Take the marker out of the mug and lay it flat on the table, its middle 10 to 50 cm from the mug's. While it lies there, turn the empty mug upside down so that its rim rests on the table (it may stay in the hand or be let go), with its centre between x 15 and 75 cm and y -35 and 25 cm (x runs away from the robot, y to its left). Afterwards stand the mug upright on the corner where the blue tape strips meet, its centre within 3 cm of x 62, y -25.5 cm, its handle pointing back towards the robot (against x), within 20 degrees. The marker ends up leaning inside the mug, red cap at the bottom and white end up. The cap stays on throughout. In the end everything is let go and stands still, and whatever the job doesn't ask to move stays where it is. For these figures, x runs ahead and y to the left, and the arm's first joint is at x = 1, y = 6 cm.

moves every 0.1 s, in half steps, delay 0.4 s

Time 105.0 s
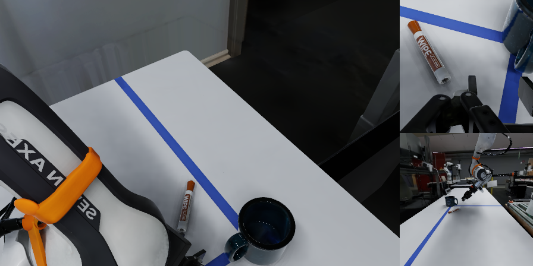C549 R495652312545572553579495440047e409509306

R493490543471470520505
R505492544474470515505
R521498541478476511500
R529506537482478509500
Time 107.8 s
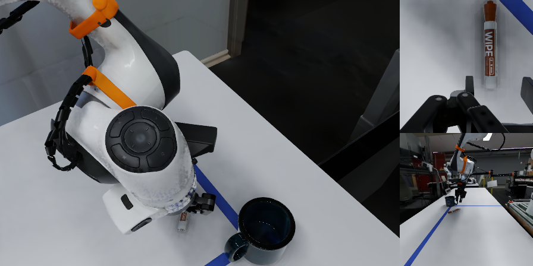C549 R491652328505595530598501481052e406509320

R519556503501498493500
R519540503501500493500
R517528501504500493500
R516520500504500493500
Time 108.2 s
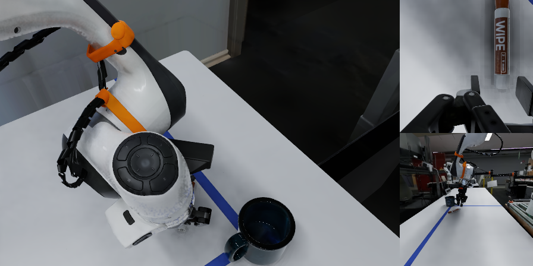C549 R489663327503595530598503482043e411514322

R514514499504498493500
R511510499502498491500
R510508500502498491500
R510506500504500493500
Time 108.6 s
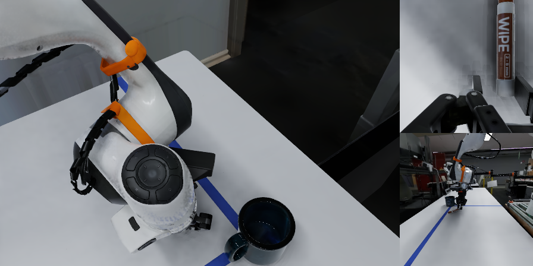C549 R490669328503596529598503482039e414518323

R508506499502500494500
R510506498502500494461
R507506498501498493461
R504504498501498496463
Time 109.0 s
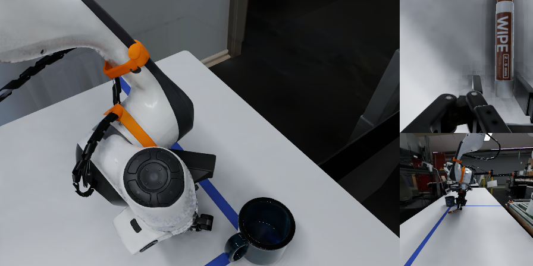C549 R490669328503596530598503482039e415519323

R503502500500498497473
R500500500500500500482
R500500500500500500482
R499500502500500500482
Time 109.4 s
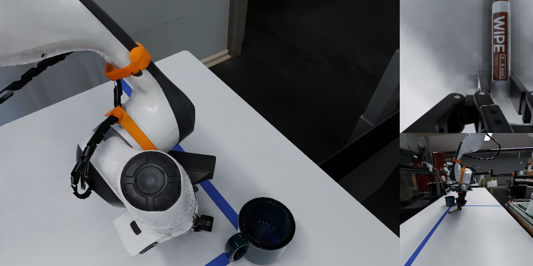C549 R492670328505595530598500482018e416519323

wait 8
R500488500
R500478500
R504442498
R508408496
R530368489494500501490
R542340483492500504490
R559336473479496503490
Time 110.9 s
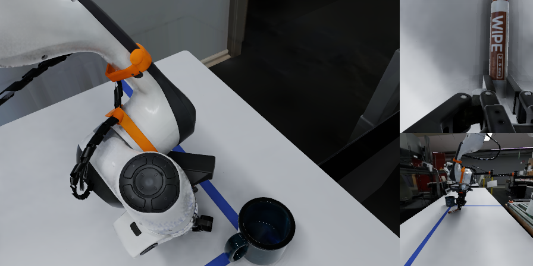C549 R492670328506595531598500482017e415519322

R572344466466494503490
R580366457452492504490
R585386454441490506490
R587406448431488505490
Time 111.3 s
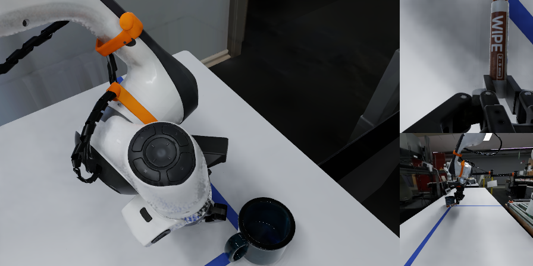C549 R499655325508596527599496485017e410513322

R592420439424488504490e523548560
R592436433419486503490e533568569
R591444430417486504490
R586456428414488504490
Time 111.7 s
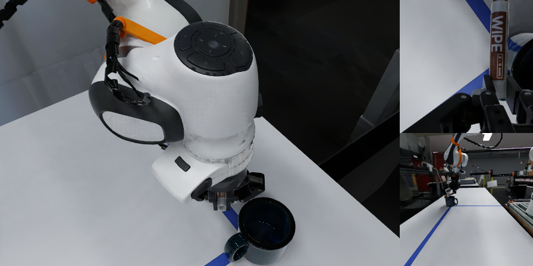C549 R512634320507600506600493494017e405510324

R580462431412488503490
R562498450423492501490
R548530467438494500490
R531558484454500499490
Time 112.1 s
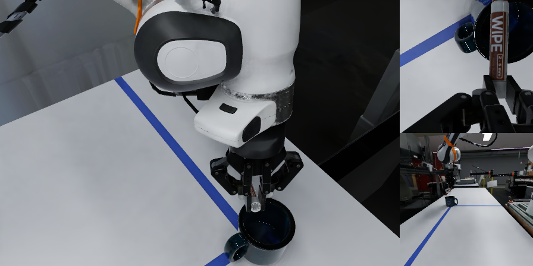C549 R524624313508596473600494508017e408517332

R521572494468502497490
R515560497478504495490
R514546501487504494490
R515528504491504492490
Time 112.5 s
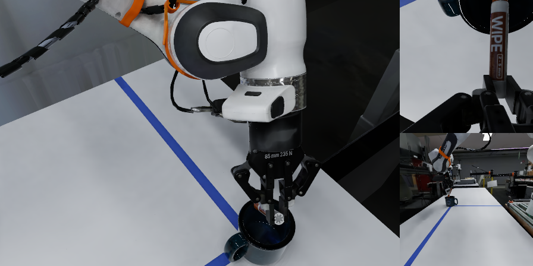C549 R532630308509582444599501517017e414531342

R515514504494504492490
R516504503495504493490
R514498501497504495490
R514494501497504495490
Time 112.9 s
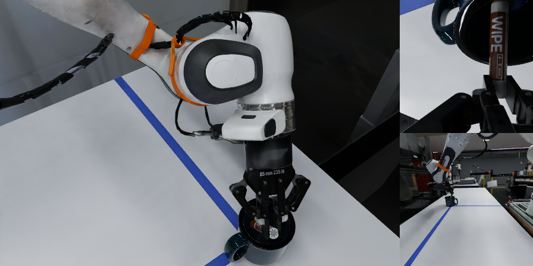C549 R532642309508578438599503517017e417541346

R514492499497504495490
R513492497497504495490
R511492496497506495490
R511490496497506495490
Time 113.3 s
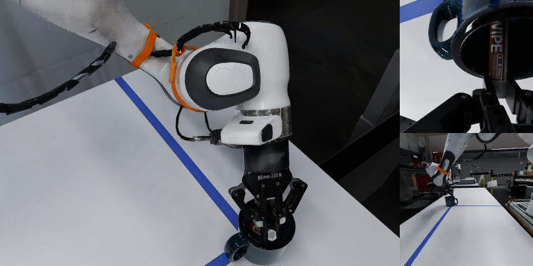C549 R532645310509578437599503517017e417544347

R510490498498506493490
R510490498497506495490
R508492496498504496490
R507492495
R502492494
R500492497
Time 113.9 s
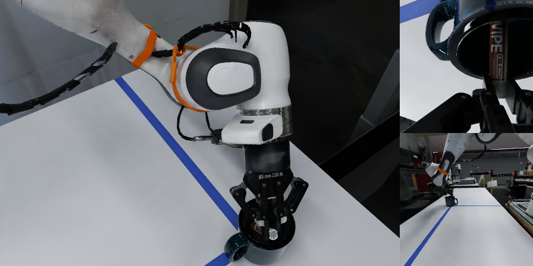C549 R532645310509577437599502516017e417544347

R498492499
R497494500
R497496500
R497498500
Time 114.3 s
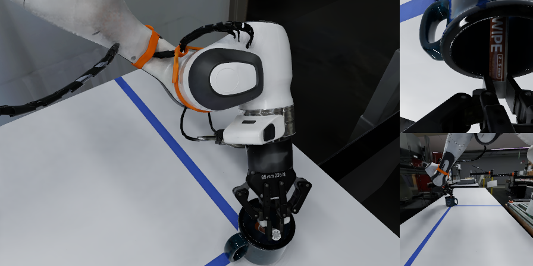C549 R534644310510577437599500515017e418545347

R497498500
hold
hold
hold
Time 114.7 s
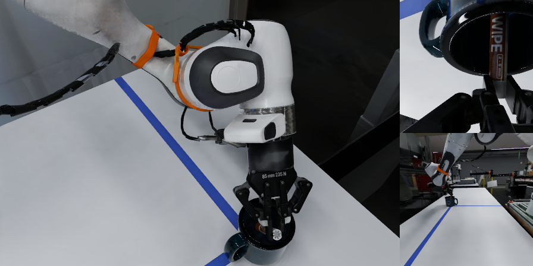C549 R534644310509577436599500515018e418545347

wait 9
R496502499
R496502499
R497500497500500500522
R498500499500500500522
R500498500500500500522
R500498500500500500515
R499488504500500500506
R498480509
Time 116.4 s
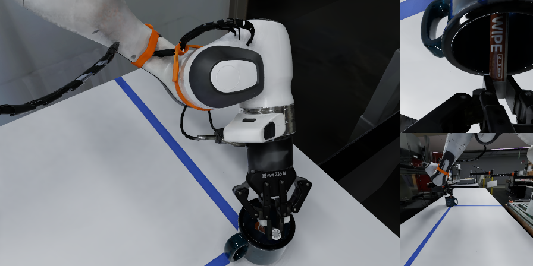C549 R533644310509577436599500515021e418544346

R496450517
R494426529
R493414533499500502522
R493410533499498502522
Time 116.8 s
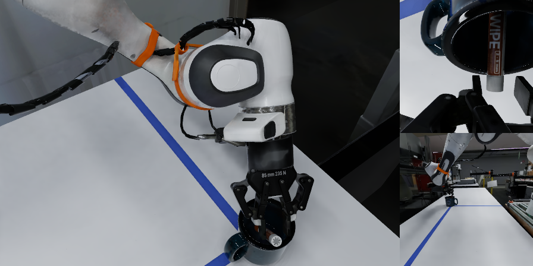C549 R534643310509577437599500515039e418543346

R495430525497498500519
R497452516497498500510
R498476506
R500490500
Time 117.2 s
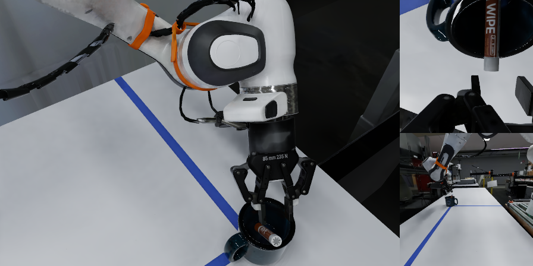C549 R533632314509577437599500514051e415539346

R500496497
R501498496
R501498496
R503498497
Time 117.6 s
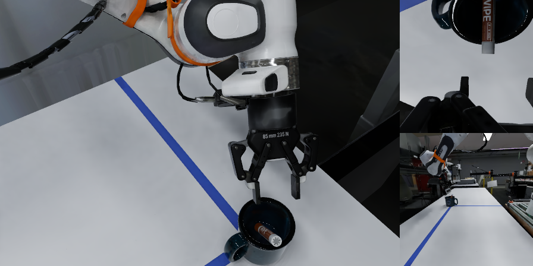C549 R532626317509578438599499514061e413535346

R501498498
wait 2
R503504500
R503506500
R503504500
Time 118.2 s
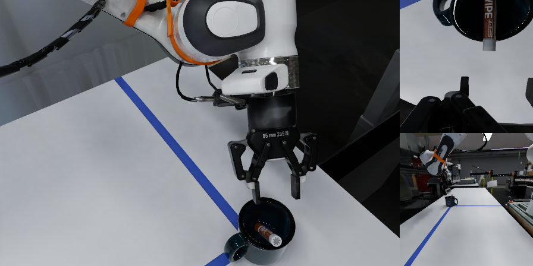C549 R532625316509577437599500514061e413535346

R504502501
R505500504
R505500504
R503500505
